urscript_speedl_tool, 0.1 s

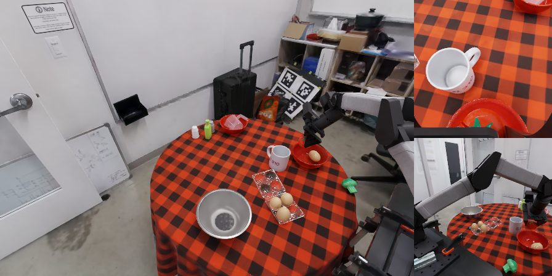R 430 624 719, -58 79 18, 31 2 95, 57. Camera 747, -3 63 78, 100 5 0

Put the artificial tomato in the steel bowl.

speedl(in_tool([0.021, -0.004, -0.017, 0.00, 0.00, 0.00]), a=5)
rq_move(202)
